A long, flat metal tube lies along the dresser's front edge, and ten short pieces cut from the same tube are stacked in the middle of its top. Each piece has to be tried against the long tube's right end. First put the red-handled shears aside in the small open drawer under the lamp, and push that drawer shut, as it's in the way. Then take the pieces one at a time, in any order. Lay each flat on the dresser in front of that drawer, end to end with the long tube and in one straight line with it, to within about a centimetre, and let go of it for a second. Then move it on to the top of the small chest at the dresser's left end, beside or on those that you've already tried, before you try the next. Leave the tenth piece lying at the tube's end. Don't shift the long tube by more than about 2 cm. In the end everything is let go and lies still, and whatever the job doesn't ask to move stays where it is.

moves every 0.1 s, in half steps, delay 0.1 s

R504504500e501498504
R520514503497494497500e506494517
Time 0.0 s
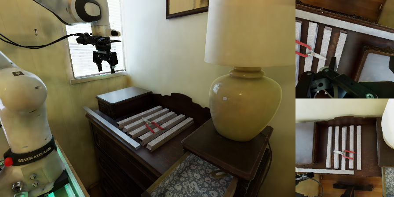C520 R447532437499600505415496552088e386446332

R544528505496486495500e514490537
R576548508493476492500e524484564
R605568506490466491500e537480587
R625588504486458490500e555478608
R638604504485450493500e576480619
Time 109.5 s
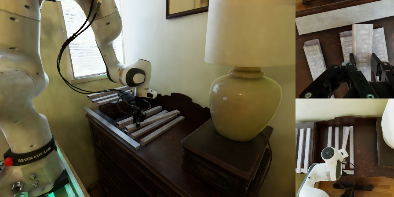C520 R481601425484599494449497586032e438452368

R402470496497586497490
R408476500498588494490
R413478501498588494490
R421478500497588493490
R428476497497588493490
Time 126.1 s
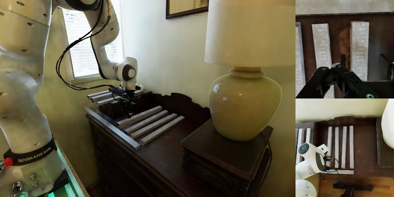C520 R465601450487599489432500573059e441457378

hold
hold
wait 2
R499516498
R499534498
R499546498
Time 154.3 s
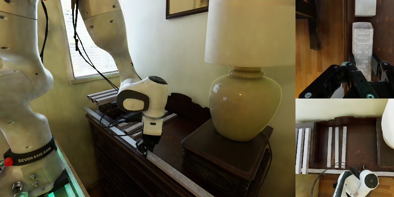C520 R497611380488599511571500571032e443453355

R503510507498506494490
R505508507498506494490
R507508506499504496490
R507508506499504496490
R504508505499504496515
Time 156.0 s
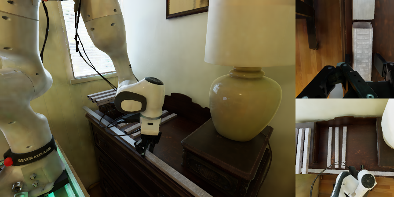C520 R497613381491599510573500569046e444453357

R503502501
hold
R501504502
R501504502
R501504502
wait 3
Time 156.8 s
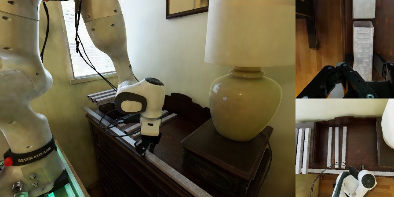C520 R497613381491599511573499569046e444453357

hold
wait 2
R500500500500498500460
R500498500500500500460
R500498500500500500460
R500498500500500500466
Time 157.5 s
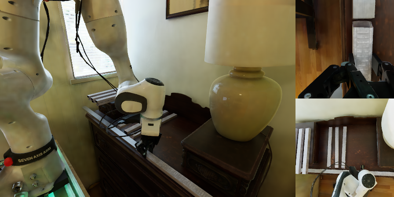C520 R497614381491599511572499569033e444453357

R498500501498500501469
R498500501498500501469
R498500501498500501469
hold
hold
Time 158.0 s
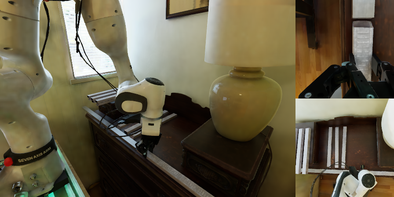C520 R497613381491599510572499570032e444453357

hold
hold
R498470494
R498440490
R483390500
R471346513500500500490
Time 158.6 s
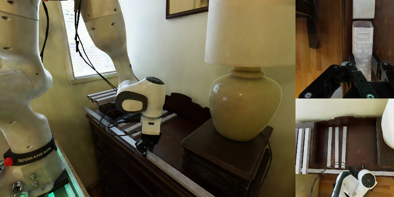C520 R497612381490599510571500570032e441452357

R440328546
R410328574501498497490
R384342596500494496490
R373358605500490496490
R370378608500482496490
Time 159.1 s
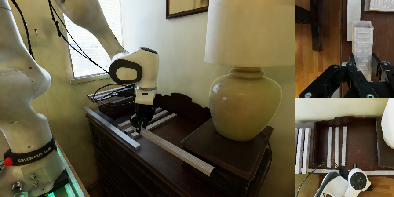C520 R488586393488599510569501573032e414443358

R370394610500476496490
R373418618500464496490
R375434623501456497490
R376456632502446499490
R379468639503438501490
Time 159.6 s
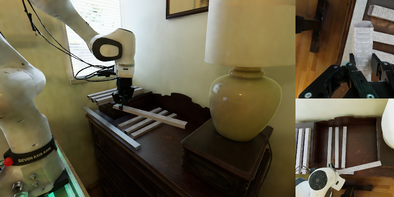C520 R465570417488599506550501587032e390443356

R382476648503432503490
R384480654504428505490
R388484657505424507490
R390488656503422507490
R390490658501422508490
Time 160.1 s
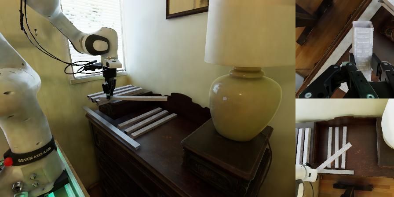C520 R443566443490599501509500600032e390444358

R390490658499422509490
R388490663499420509490
R387490666500420511490
R390494663499424513490
R392498658499428513490
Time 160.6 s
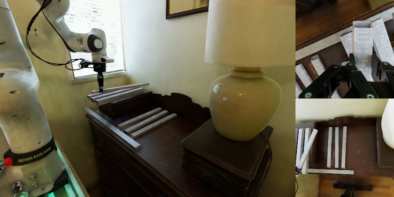C520 R423564470493600495460502592032e405445370

R411522633499442513490
R426544611497454514490
R453554573496472512490
R473554547497486510490
R488534526498494505490
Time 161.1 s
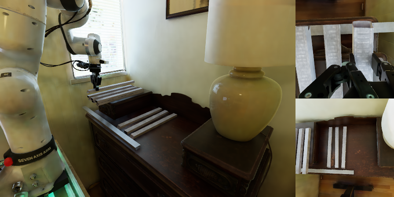C520 R409570490492599492432500573032e423453387

R494512517
R493496515
R492490512
R493490509
R496492506
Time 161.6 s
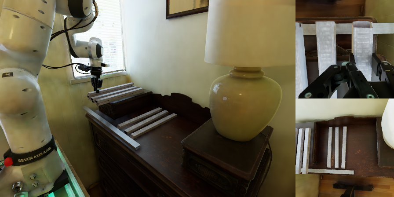C520 R408574492490599491431500572032e427457391

R499496503
hold
hold
hold
R499498496
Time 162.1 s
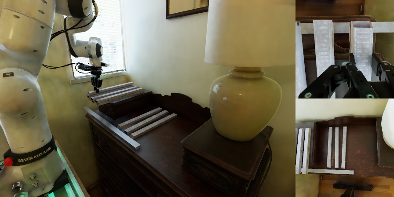C520 R408573493491599491431500572032e426457391

R497498497
R497498497
R497498497
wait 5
R500500500
hold
R500500500500500500515
R500500500500500500515
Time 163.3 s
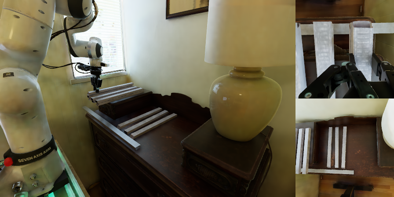C520 R408573493490599491431500572032e426457391

R500500500500500500515
R500500500500500500508
hold
hold
hold
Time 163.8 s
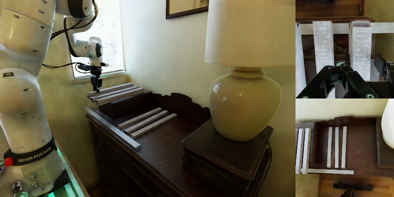C520 R408573493490599491431500572046e426457391

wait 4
R506474493
R511448489
R550444458
R587448429501498502500
R622480397
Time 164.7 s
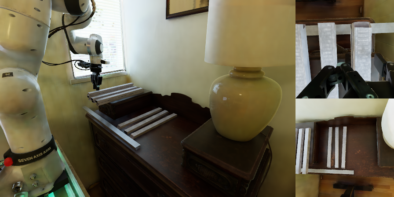C520 R410568491489599491432499574046e424454388

R641510375500498500505
R644532365499496498505
R638542367
R638544372
R637542374505496496500
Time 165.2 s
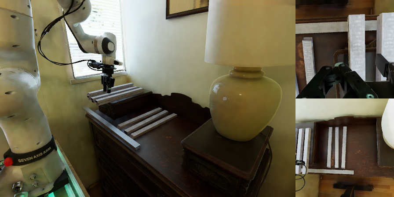C520 R435569470486598488433500574051e420448376

R637538376505498496500
R636538379505496496500
R635540381504496499500
R634542384504496499500
R632558389504496499500
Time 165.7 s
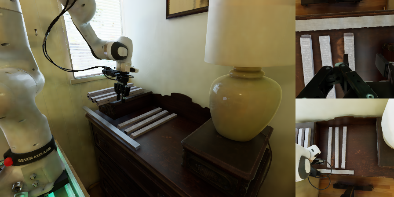C520 R461576447486598488434500575051e419446369

R629572392503494497500
R611598409503492497500
R594622426502492499500
R564632455503492501500
R542634476504492500500
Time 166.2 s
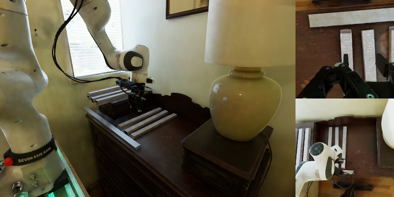C520 R483588426487598487435501576051e429448367

R522612496504492500500
R514590508504494500500
R508558516
R510534520
R509520518
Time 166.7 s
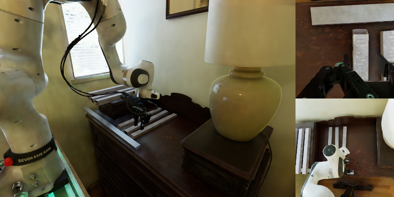C520 R486604422485598488434499575051e443454368

R508514516
R507514514
R504514511
R503512507
R501508504
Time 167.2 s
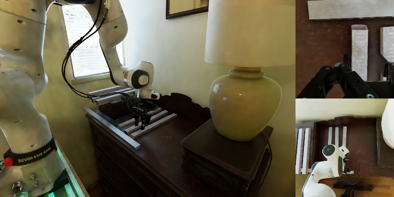C520 R487605424486598488433499574051e444455369

R503504501
hold
hold
hold
hold
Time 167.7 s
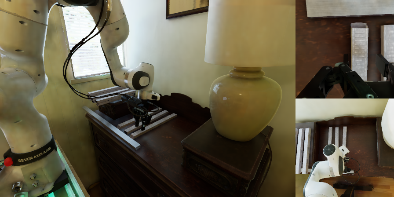C520 R488606425486598489432499574051e446456369

R499498496
R499498496
R499498496
R499498496
R499498496
R499498496
R499498496
R499498496
R499498496
R499498496
R499498496
R499498496
R499516498
R499532498
R500544500
R498552505
R497544510
R499532513
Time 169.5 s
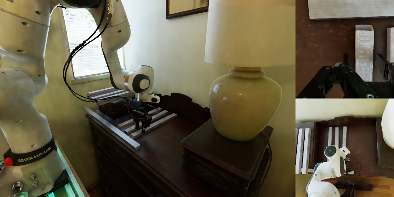C520 R488610423487598488432500574051e447458370

R501520515
R504514516
R504512516500500500460
R504512516500500500460
R503512514500500500460
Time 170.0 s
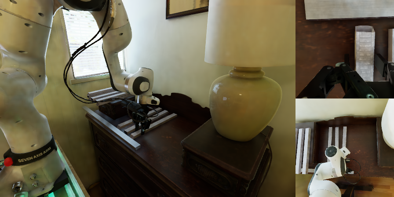C520 R487612423487598488432500574044e449459370

R503510509500500500462
R502508506500500500469
R501508502501500502469
R500508500501500502469
R498508501
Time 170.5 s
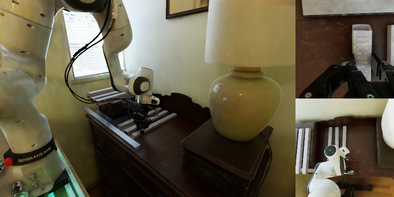C520 R488612424487598488432500574032e449459371

R498508501
R498508501
R498508501
R495478498
R492448495
R470418494501520502490
R449388494501540502490
R424400490500560500490
R405424484497574497490
R394454480495582498490
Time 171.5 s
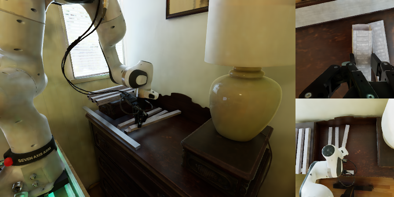C520 R483603428484599494449497586032e442454369

R393472482495586498490
R399480486497588497490
R407482490498588494490
R417480488498588494490
R424480486497590493490
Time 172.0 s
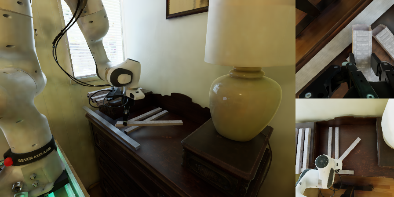C520 R465601429481598502502499600032e429449369

R439480480495590493490
R450480476495590493490
R489482447496586495490
R523482419498584494490
R569484382498562494490
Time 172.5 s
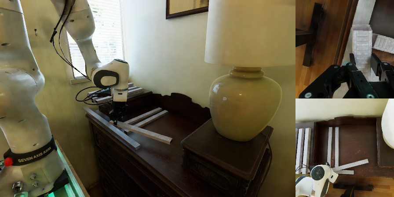C520 R455600428485598510555500583032e420446368

R603484357498542494490
R623484343499524496490
R627486342499510498490
R623488343
R619488351499494503490
